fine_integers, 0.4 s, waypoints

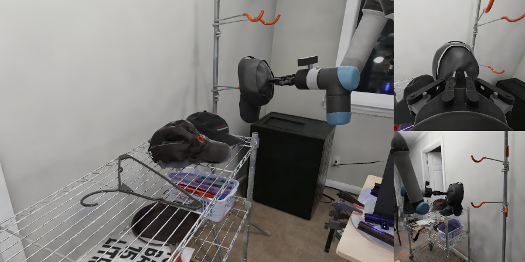R 492 167 233, 97 -21 -15, -20 -98 7, 19. Camera 38 1210 406, 60 -72 -34, -77 -64 0
49183,16686,23271,22523,-1627,19156,1909

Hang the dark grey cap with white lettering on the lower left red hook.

50837,11571,12012,20577,-3038,20278,7
